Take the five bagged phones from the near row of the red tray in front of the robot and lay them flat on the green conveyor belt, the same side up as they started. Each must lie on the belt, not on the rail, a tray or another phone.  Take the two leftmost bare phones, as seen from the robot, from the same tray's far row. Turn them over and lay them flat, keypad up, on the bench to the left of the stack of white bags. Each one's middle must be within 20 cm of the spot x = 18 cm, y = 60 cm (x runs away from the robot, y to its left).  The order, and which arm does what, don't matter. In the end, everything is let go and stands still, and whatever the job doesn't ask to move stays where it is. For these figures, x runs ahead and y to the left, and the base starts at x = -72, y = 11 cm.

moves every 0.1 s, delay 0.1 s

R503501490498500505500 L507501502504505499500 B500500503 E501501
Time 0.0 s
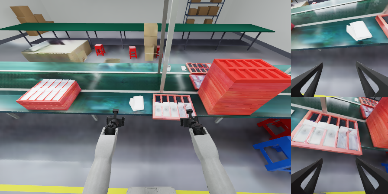C547 R587685359508562578599483503089e581655208 L440685361493561579599514498089e448655209 E500547

R503502480496500510500 L518500505509511498500
R508505465493500516500 L526502507515517497500
R510508455491499520500 L532507505517521497500
R511508451490499522494 L534510504518523496500
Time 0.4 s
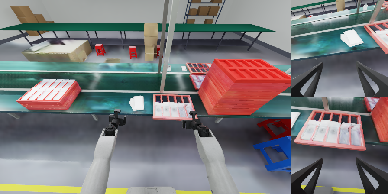C547 R590686349494568573600505504089e582655202 L450683366513543589597512481089e444654209 E500547

R510508452489499522494 L533509505519523496500
R509507455489499522495 L532507507520523497500
R509505456490499523500 L534504510520523497500
R512506454491504509500 L533496512521523496500
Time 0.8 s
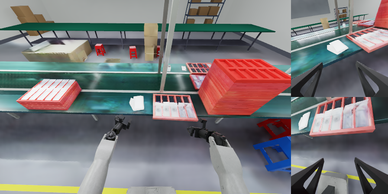C547 R593688333471571564593537501082e589652191 L463689365544518588587515453089e438653213 E500547

R518507446489507497500e557475452 L531493511521523496500
R517508442488508490500e542475451 L529495506521523496500
R512509444488508487500 L528497504521523496500
R508506451489508487500 L529497500518523497500
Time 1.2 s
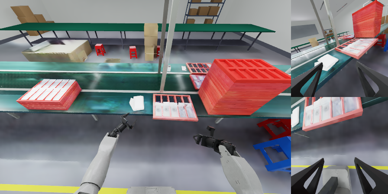C547 R603691314488582556596525484082e602645177 L475688365571490570569527433089e438651227 E500547

R503505456490508488500e502488470 L530495498515523498500
R502506461491507488500 L536493489506526502500
R505508464491508488500 L540495482498528507500
R500513469493506492500e497494483 L537495469495529510500
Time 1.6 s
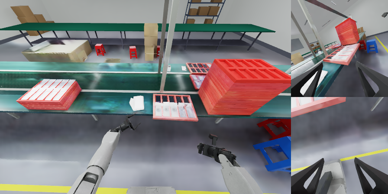C547 R606693301508588547596507471082e602642168 L487689360589484543546534418089e438649239 E500547

R495516473494503497500e508490485 L528495463495528511500e492497504
R495522477495500499500 L525496456494529511500e493498501
R500525480496500499500 L527497452494529510500
R498518488e521490496 L530498448494529509500
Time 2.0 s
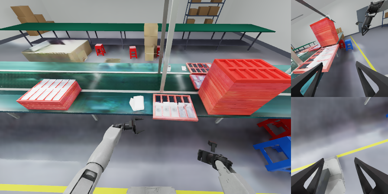C547 R605700291514591539594500466082e603639163 L500689344600500505504529405089e435647241 E500547

R495507494e525489500 L528496450494529509500
R501500497 L526495452494529510500
R506497501 L526494453495529510500e487489520
R498499499e516493502 L527494454495529509500e488487524
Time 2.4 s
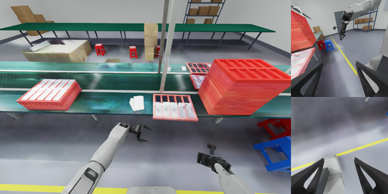C547 R606704289515591538594499466082e610636163 L513689319591512460458516410089e434646244 E500547

R496499499e519492503 L522495453495530511500
R499498500 L522493458495529510500
R505497501 L527493456495529509500
L530496456495530510500
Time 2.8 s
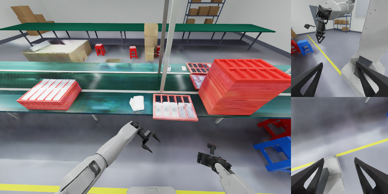C547 R605703290514591538594499467082e613635163 L521690300569517430428502430089e432642252 E500547

R495502498e518492504 L529495460495531511500e513461570
R497501499e521491505 L534496462496531511500e528456577
R503499501 L539500458497533513500e546456575
R507498502 L547503457507517512500e523462558
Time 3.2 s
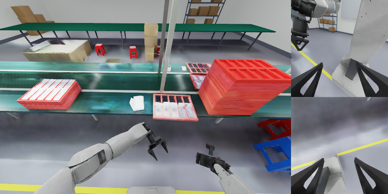C547 R605704289514591538595499467082e617633164 L531690286544516412412491454089e434634267 E500547

R498501499 L551505459517501510500e498471536
R495502498e512494503 L551505466525488506500e478482513
R498501500e514493504 L543506473528481503500e469495493
R502499501 L538510479527477501500e469506480
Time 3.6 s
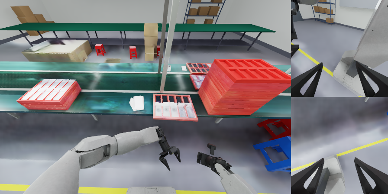C547 R603704289513592538594500467082e618633164 L549691275546536419415493448089e435629274 E500547

R504499501 L537512479525477500500
L539513472522478500500
R498501499 L538512469520480500500
Re510495503 L539510472520481499500e507528461
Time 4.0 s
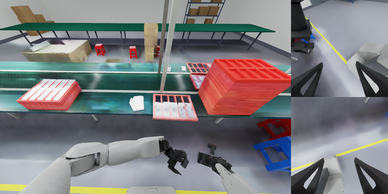C547 R605704289514591538594499467082e621631165 L566696272569562463440519422089e428633265 E500547

Re511495503 L540510475520480499500e515532456
L545513472516482499500e526533457
L548514465512487499500
L546515463504495499500
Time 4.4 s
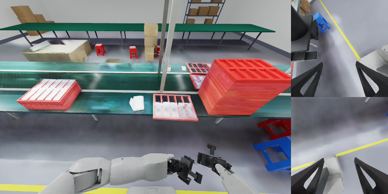C547 R604704289514592538594499467082e623630166 L579701268574567495459539417089e433641254 E500547

L541518470
L523518481e525513480
L509517484e511510479
Re506497502 L500512484
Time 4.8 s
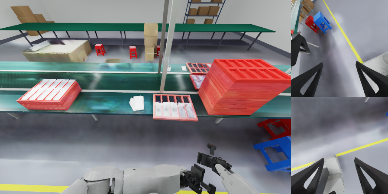C547 R604704289514591538594499467082e623630166 L592706260575566500463542417089e445647247 E500547

Re506497502 L499508487
L501501493
L501500496
L501500495
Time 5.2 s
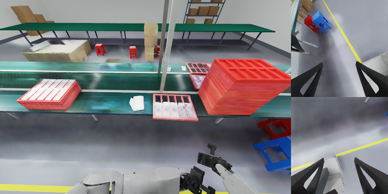C547 R605704289514591538594499467082e625630166 L591709258574567499462541417089e446648244 E500547

L501500495
L500500495
L500500496
L500500497
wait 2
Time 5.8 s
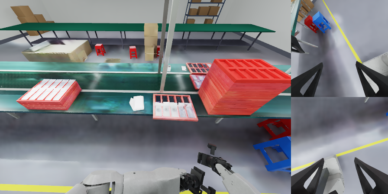C547 R605704289514591538594499467082e625630167 L591709257575567499462541417089e446648244 E500547

hold
B504497502
B507493505
B511490507
B514488509
B515487509
B515487509
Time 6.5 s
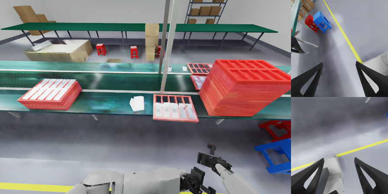C547 R604703291514591538594499467082e624629169 L591709260574567499462541417089e445648246 E500547

B515487509
B515487509
B515487509
B515486509
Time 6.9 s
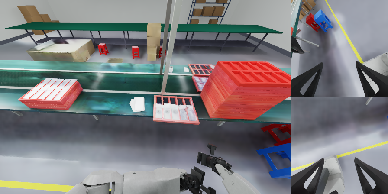C546 R604701294514591538594499467082e624627172 L590707262574567499462541417089e445646249 E500547

B515486509
B515486509
B515487509
B515487509
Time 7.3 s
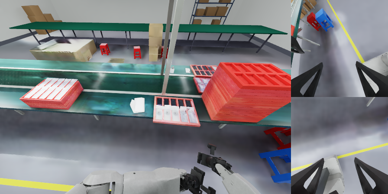C546 R607701290514591538595499468082e629627168 L594706258574567499463541417089e449646244 E500547

B515487509
B515487509
B516486509
B516486509
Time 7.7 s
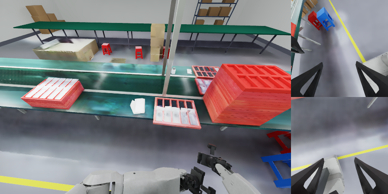C546 R607702294514591538594499467082e628628171 L594707262574567499462541417089e448646248 E500547

B516486509
B515487509
B515487509
B515487509
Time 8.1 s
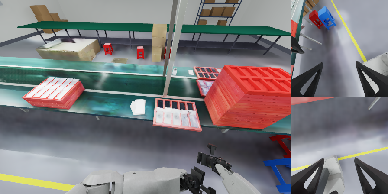C547 R602703295514591538595499468082e624629173 L589709263574567500463541416089e444648248 E500547

B515487509
B515486509
B515486509
B515486508
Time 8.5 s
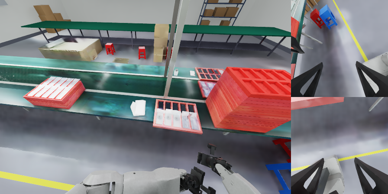C547 R605698289514591538594499466082e625624167 L592703257574567498462541417089e446643245 E500547

B515487509
B515487509
B515487509
B515487509
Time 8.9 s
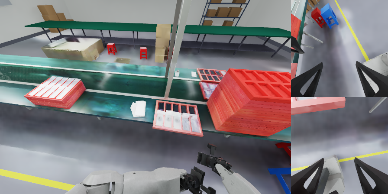C547 R606702292514591538594499467082e627628170 L593707261574567499462541417089e448647247 E500547

B515486509
B515486509
B515486509
B515487509
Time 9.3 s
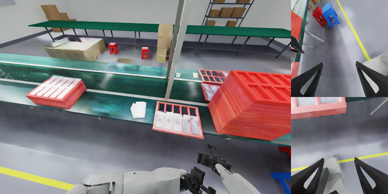C547 R601705291514591538594499466082e621631169 L588710259574567498461541417089e442650247 E500547

B515487509
B515487509
B515487509
B515486509
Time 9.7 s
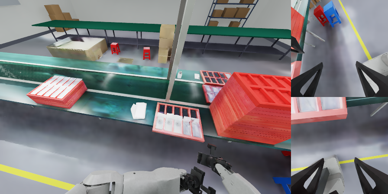C546 R604702294514591538595499468082e626628172 L591707262575567500463541416089e446647246 E500547

B515486509
B515486509
B515487509
B515487509
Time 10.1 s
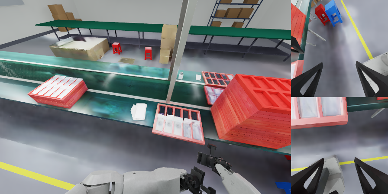C546 R605702294514591538595499468082e627628172 L592707262574567499463541417089e447647248 E500547

B515487509
B515487509
B515486508
B515486508
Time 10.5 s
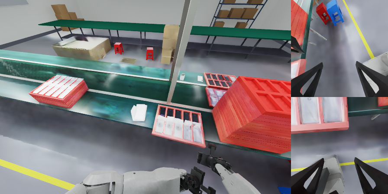C547 R608702289514591538594499467082e629628167 L595707257574567499462541417089e449647243 E500547

B515486509
B515487509
B515487509
B515487509
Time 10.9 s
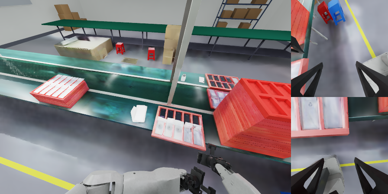C547 R607704292514591538595499468082e629630170 L594709260575567499463541417089e449649246 E500547

B515487509
B515486509
B515486509
B515486509
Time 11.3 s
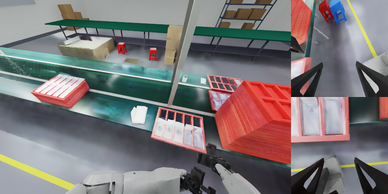C546 R605701295514591538595499468082e628627173 L593707263575567500463541416089e447646248 E500547

B515486509
B515487509
B515487509
B515487509
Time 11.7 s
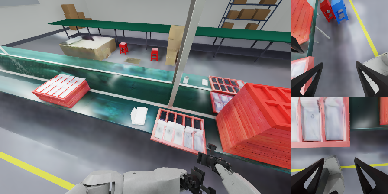C546 R602702289514591538594499466082e622628166 L589708257574567498462541417089e443647244 E500547

B515487509
B515486509
B515486509
B515486509
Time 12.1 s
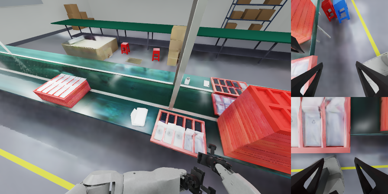C547 R605704292514591538595499468082e627630170 L592709260575567500463541416089e447648245 E500547

B515486509
B515487509
B515487509
B515487509
